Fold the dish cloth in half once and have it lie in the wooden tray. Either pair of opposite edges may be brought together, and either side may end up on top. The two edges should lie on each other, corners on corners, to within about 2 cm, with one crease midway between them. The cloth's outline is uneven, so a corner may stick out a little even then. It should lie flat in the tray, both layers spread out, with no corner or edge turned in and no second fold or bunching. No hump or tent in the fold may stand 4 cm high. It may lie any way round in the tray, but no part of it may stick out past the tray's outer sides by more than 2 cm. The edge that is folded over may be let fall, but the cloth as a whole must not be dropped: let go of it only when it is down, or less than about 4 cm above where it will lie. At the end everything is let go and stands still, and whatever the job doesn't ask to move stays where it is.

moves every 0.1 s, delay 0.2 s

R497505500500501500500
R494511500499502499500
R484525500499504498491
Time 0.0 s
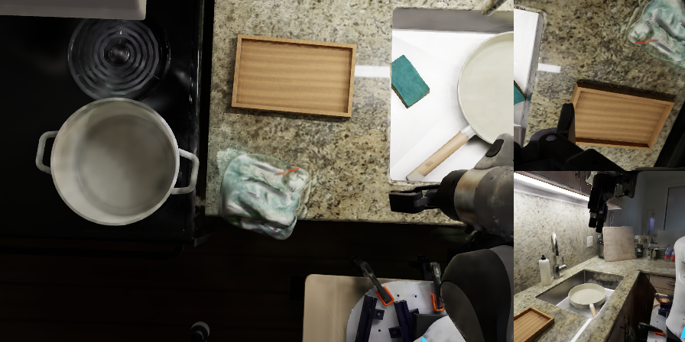C586 R562758257476596510405478480090e611704135

R476536501498507497491
R466552501497510495483
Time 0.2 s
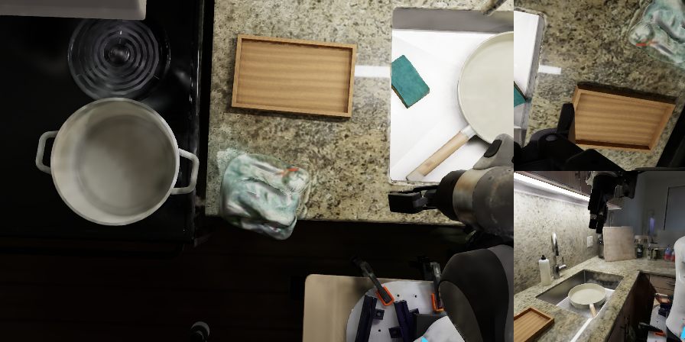C586 R561761257477597510404479481088e611704135

R459562501496512495491
R456569502496513494482
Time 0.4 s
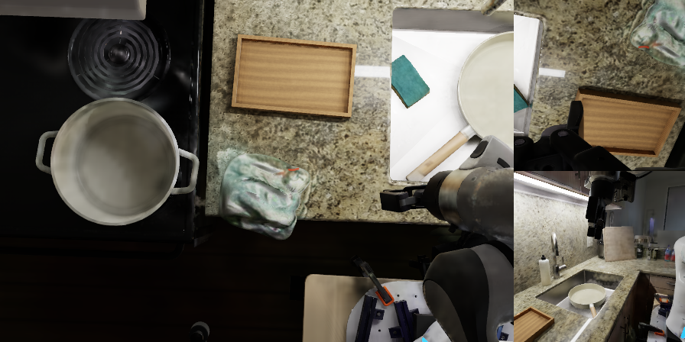C586 R557767257479597509403481485079e609703136

R455571502496513495490
R455571502495514495482
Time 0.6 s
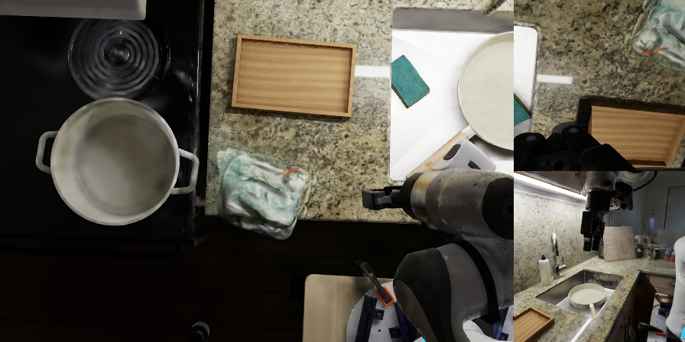C586 R551777257484598509402484490070e606702140

R456571503495514495491
R457570504495514495484
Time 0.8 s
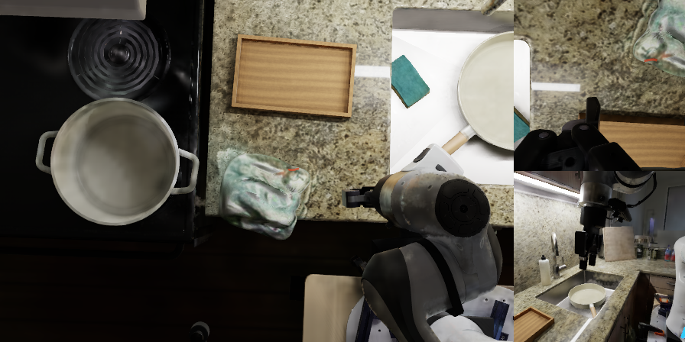C586 R544788256487599508401488497060e603699145

R458571505495514495492
R463571506495513495490
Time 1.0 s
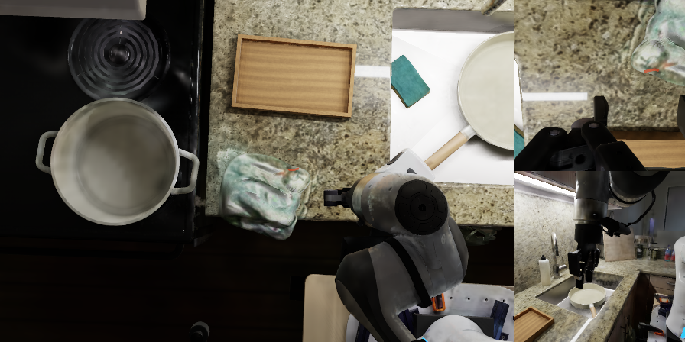C586 R538799256491599506400491503051e600697152

R467570507495512494500
R471562508495511495500
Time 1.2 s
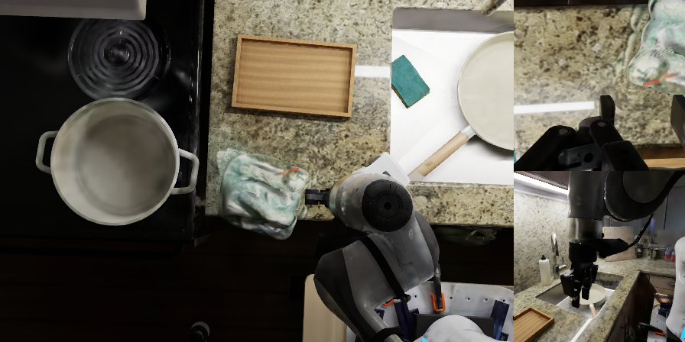C586 R532810255494600505401494510043e596696160

R474555509495509497500
R478541509496507499500
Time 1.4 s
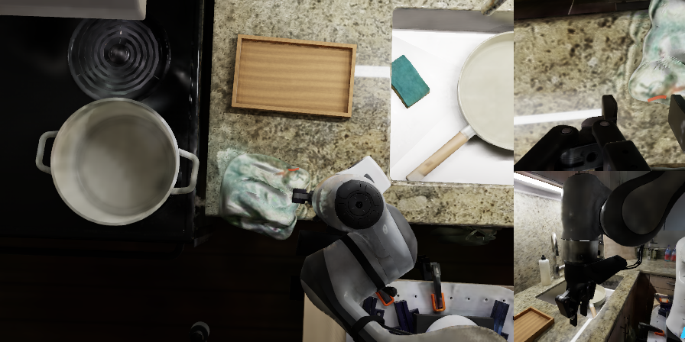C586 R529820255499600504401498515041e592695171

R483529508497506500500
R487515507498504500500
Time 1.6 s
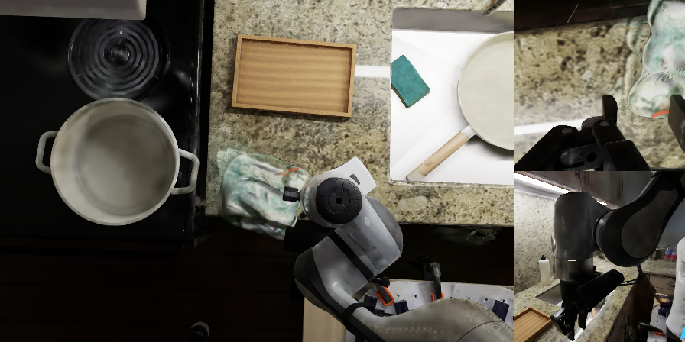C586 R527828256500600502402500518041e591695180

R491506506
R494499506
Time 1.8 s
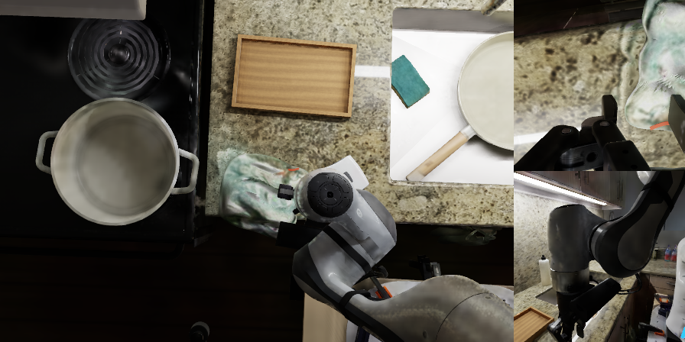C586 R525832256500600500402500521041e590696187

R496497505
R498497505
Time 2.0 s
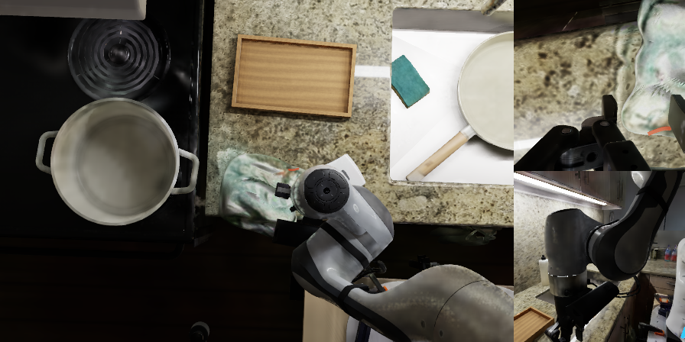C586 R524833256500600499402500521041e590696189

R498497504
R499498503
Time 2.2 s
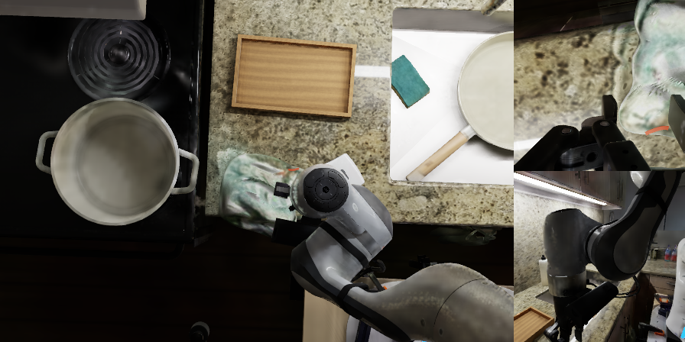C586 R524832257500600499402500521041e590696189

R500499502
hold
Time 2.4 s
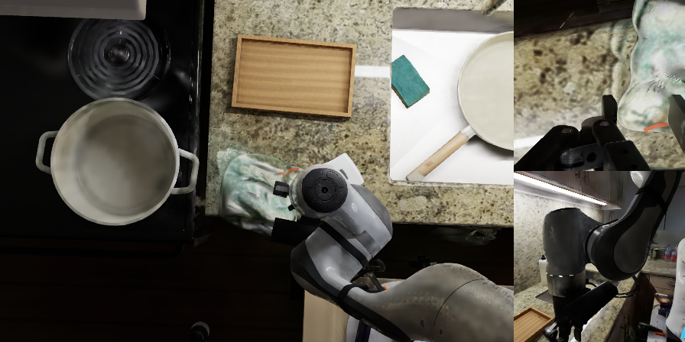C586 R523832257500600500402500522041e590696189

hold
hold
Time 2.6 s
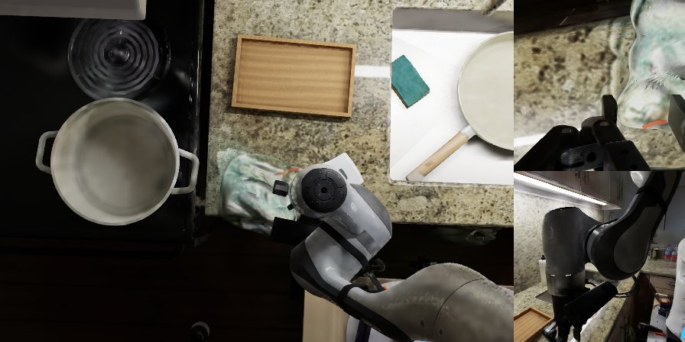C586 R523832258500600500402500522041e590696189

hold
hold
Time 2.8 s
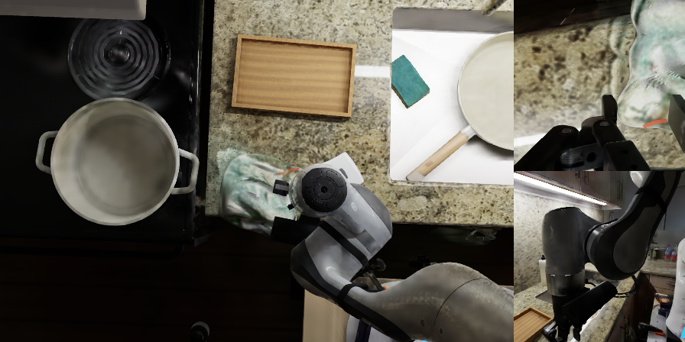C586 R524832258500600500402500522041e590696189

hold
R500510500
R500521500
R500530500
R498533500
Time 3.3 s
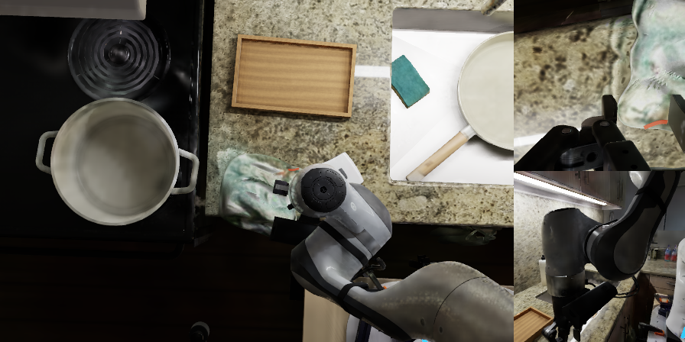C586 R524833257502600501402502522041e590697191

R498532501
R498528501
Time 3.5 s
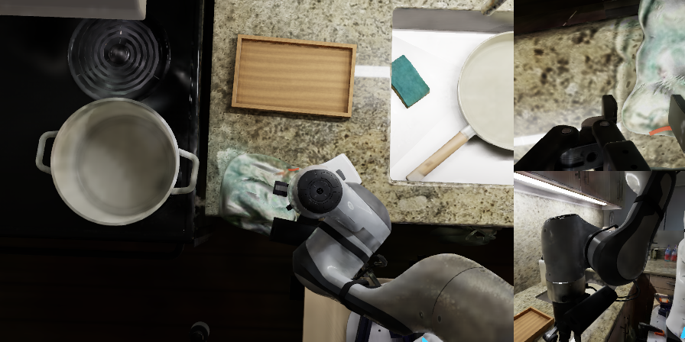C586 R524837257502600501402502522041e590698196

R498523501
R497518501
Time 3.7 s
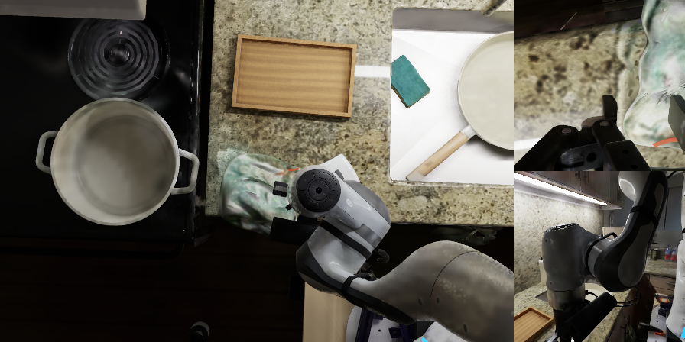C586 R524842257502600500402502522041e591699200

R496512500
R496510500
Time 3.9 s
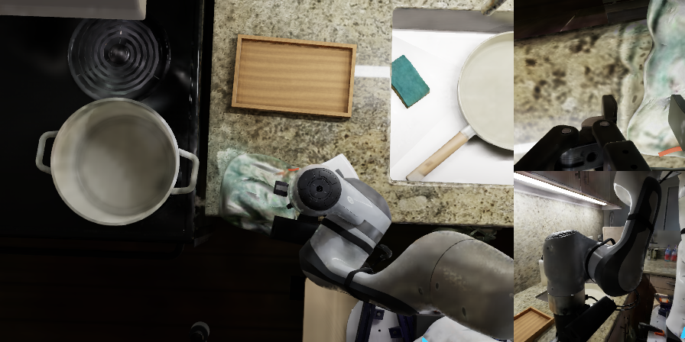C586 R525845258502600499402502522041e591700204

R496510500
R496511500
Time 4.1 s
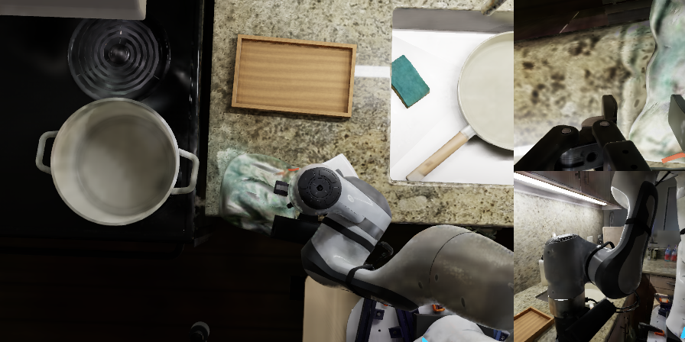C586 R525846258502600499402502522041e591701205

R496511500
R496509500501500502460
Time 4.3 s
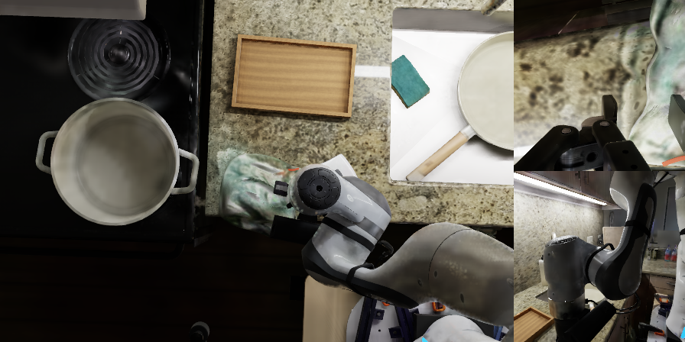C586 R525847258502600499402502522041e591701207

R496506500501500502460
R497503500501500502461
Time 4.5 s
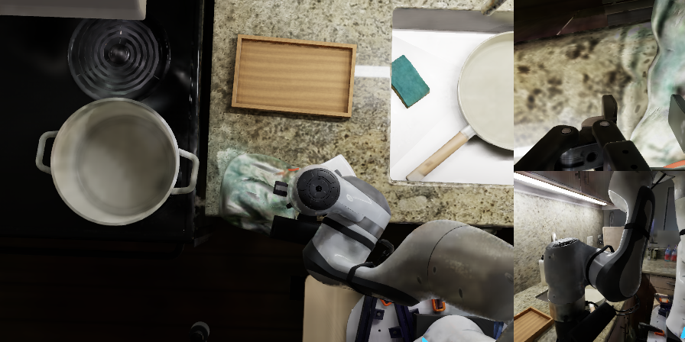C586 R524849258502600499402502522039e591702208

R497502500501500501471
R498502499501500501480
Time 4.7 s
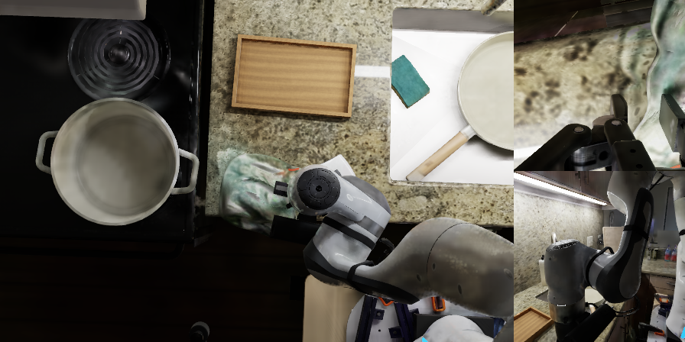C586 R524849258501600499403501522020e590702208

R499502499501500501490
R500502498500500501491
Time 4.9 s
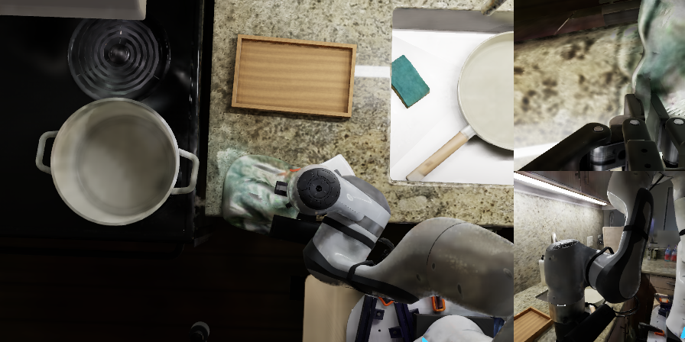C586 R524849258501600500403501522009e590702208

R501502498500500500491
R502502498500500500491
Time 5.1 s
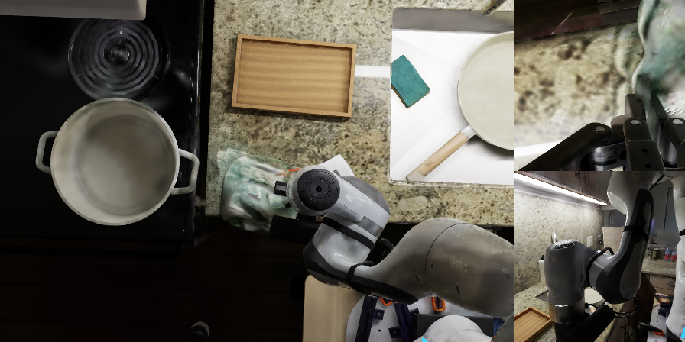C586 R523849258500600500402500522009e590702208

R502501498
R502501498
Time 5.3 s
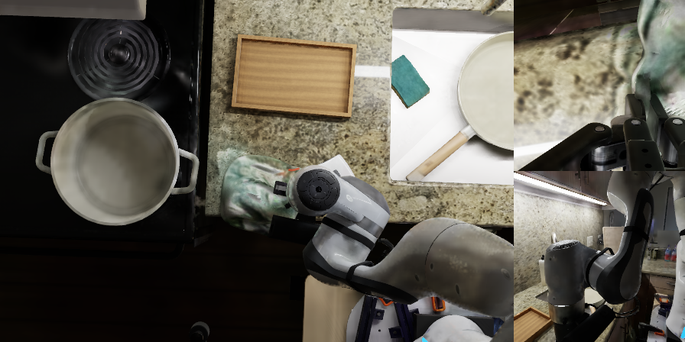C586 R523849258500600500403500522009e590702208

R502501498
R502501498
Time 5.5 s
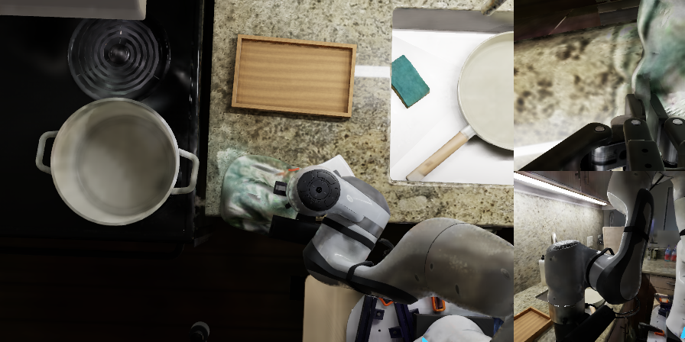C586 R523849258500600500403500522009e590702208

R502501498
R502501498
R502501498
R502501498
R502500498
R502500498
R502500498
R502500498
R501500498
R501500498
R501500498
R501500498
R501500498
R502497503500496500491
R502494507500493500491
R502486519500484500491
R502479530500476500491
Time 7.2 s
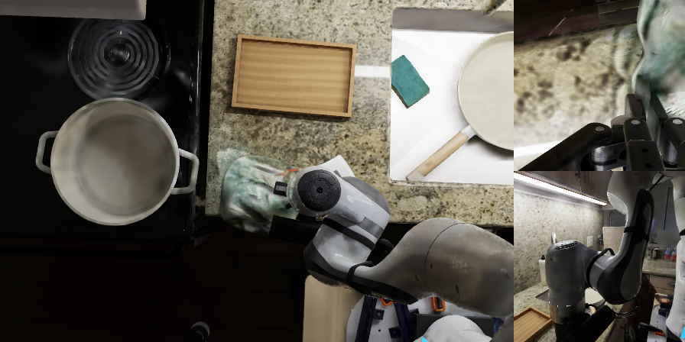C586 R523849258500600501402500521009e590702208

R501472542499469500491
R497466550499464500491
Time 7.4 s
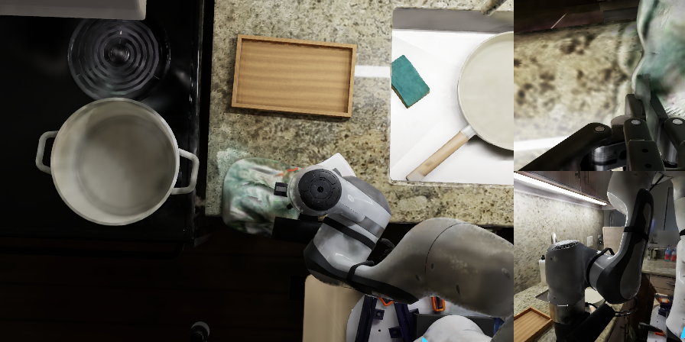C586 R524849260500600501401500510009e591702208

R492465553499462500491
R488468552499460501491
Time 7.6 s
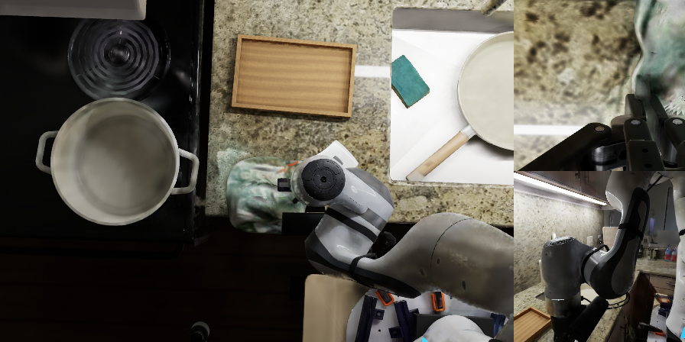C586 R526846266501600501400501493009e592702209

R485474549498460502491
R484480548497459502491
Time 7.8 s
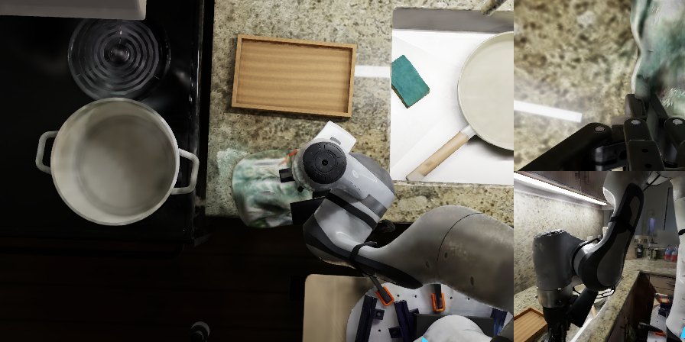C586 R526841273502600502403502474009e593702210

R483485548497459502491
R482488549498459501491
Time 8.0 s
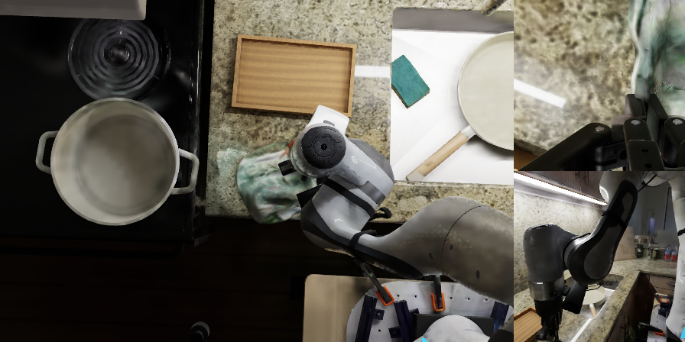C586 R525839279502600502411502455009e594703212

R480491548498459502491
R479492547498459502491
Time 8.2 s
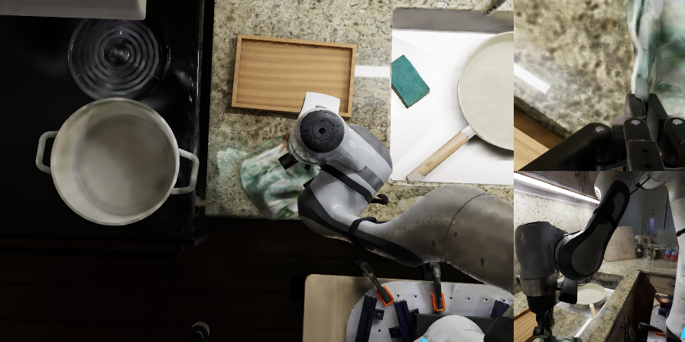C586 R524838284502600501422502438009e594705216

R478493545498459502491
R477493544498459502491
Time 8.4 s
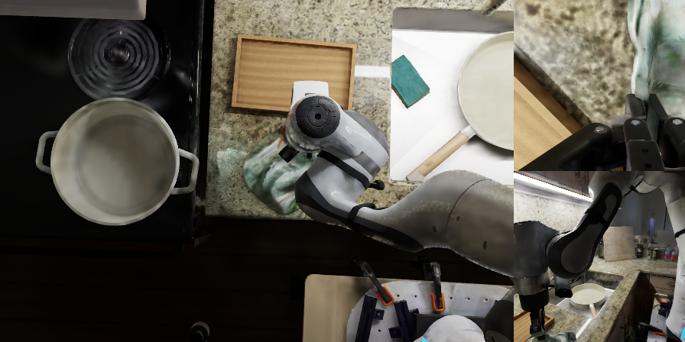C586 R522837289502600501436502423009e595708220

R478491545498463502491
R480488546498466502491
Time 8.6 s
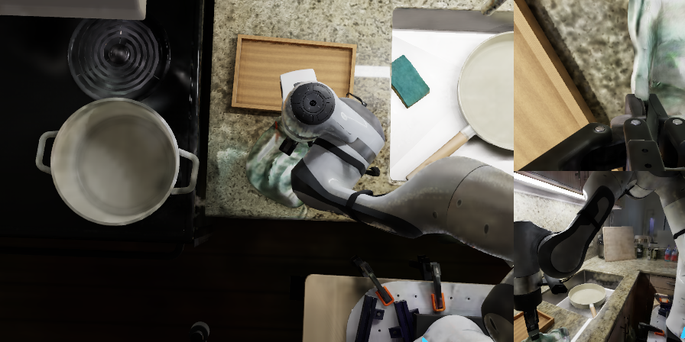C586 R520838294502600501453502412009e595711225

R485483552499475502491
R489479557499483502491
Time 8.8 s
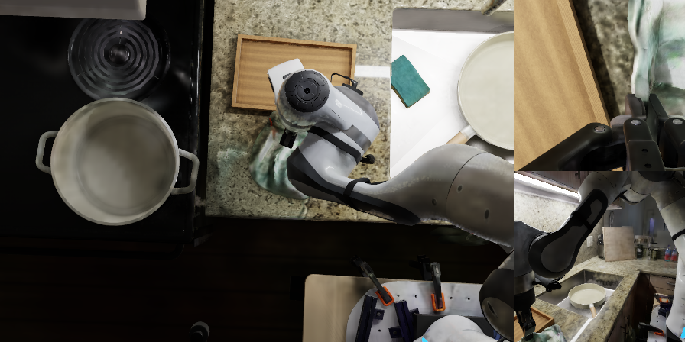C586 R518837299502600501469501405009e596714229

R493477562501490502491
R495477565502494501491
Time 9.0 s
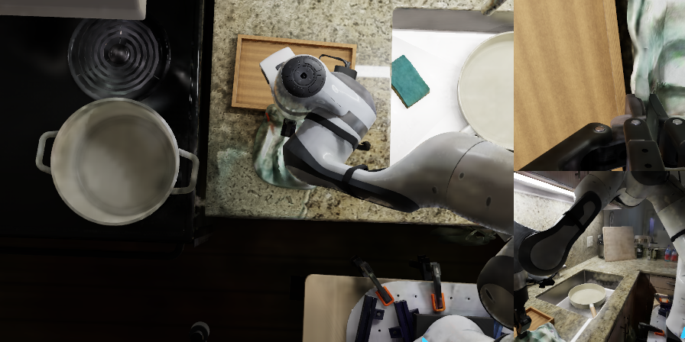C586 R517836305501600501479501402009e596717232

R497482567504496501491
R498486568506498500491
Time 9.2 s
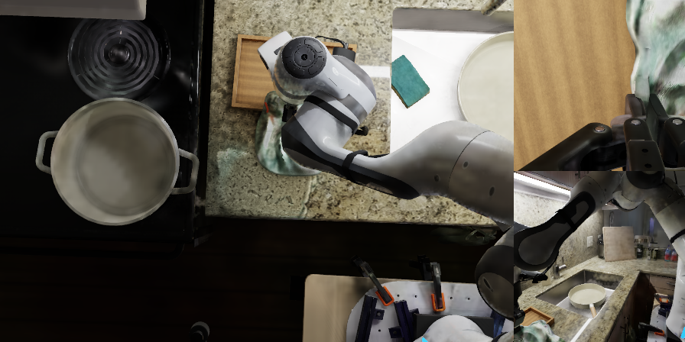C586 R517833313501600502482502402009e596720234

R498490569507498500491
R499492569508498500491
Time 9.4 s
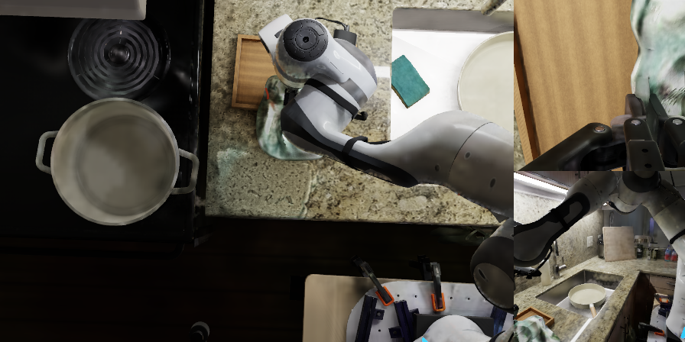C586 R518832321501600505483505402009e595723237

R499493567508498500491
R500493565508499500491
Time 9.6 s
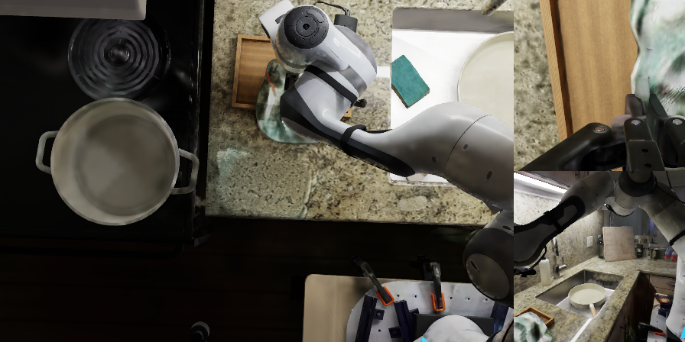C586 R518831329501600509483509402009e593726239

R500493554506499500491
R499492544505499500491
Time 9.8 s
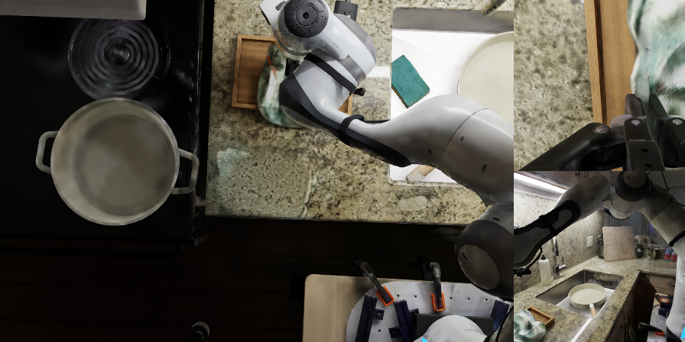C586 R519832337502599513483513402009e592730241

R498492531503498500491
R499491521
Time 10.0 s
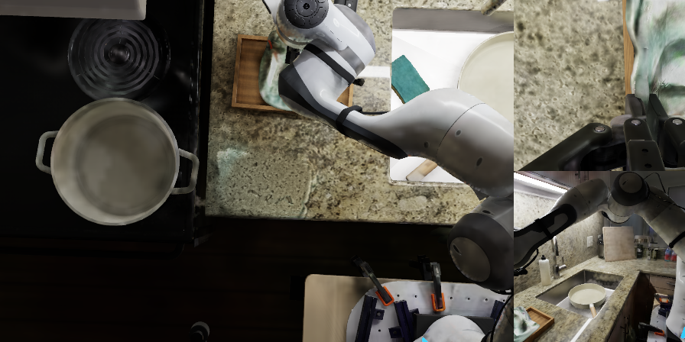C586 R519832343502599516483516403009e590732243

R499491516
R500490513
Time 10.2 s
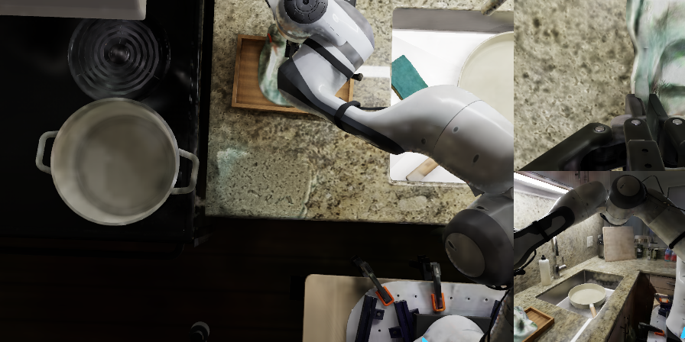C586 R519832345502599517483517403009e590734244

R501490513
R502491512
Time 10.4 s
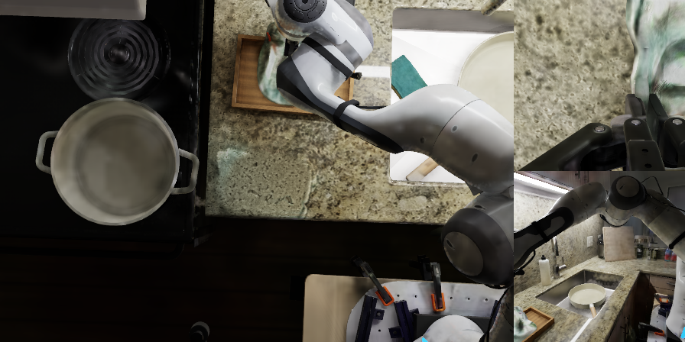C586 R518832345502599517483517403009e589734244

R501492511
R500495508
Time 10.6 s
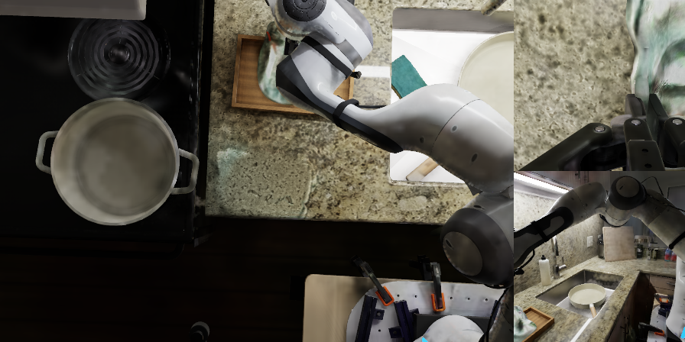C586 R519831346502599517484517403009e589735244

R499498504
hold
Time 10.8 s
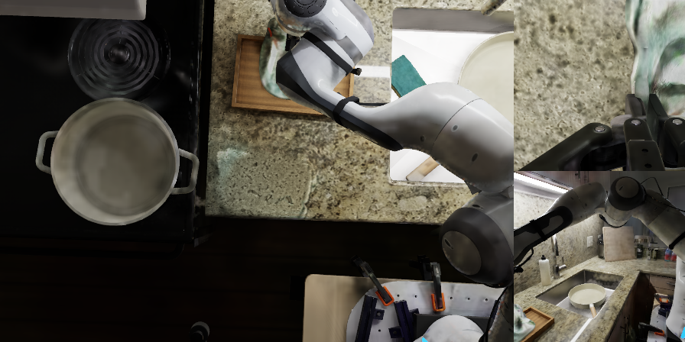C586 R519830348502598518485518403009e589735244

hold
hold
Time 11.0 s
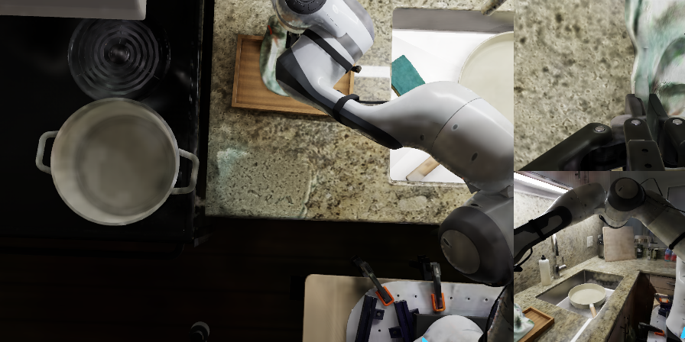C586 R519830349502598518485518403009e589736245

hold
hold
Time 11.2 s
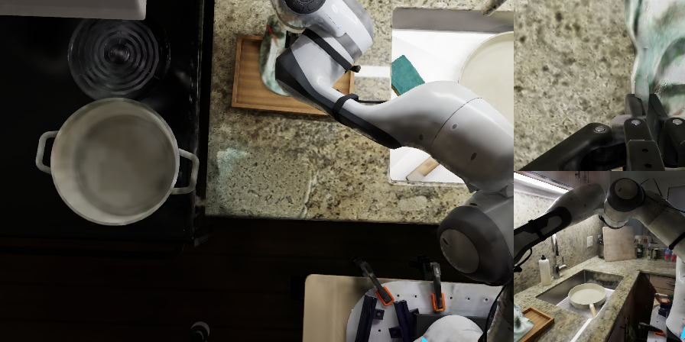C586 R519830348502598518485518403009e589736245

hold
hold
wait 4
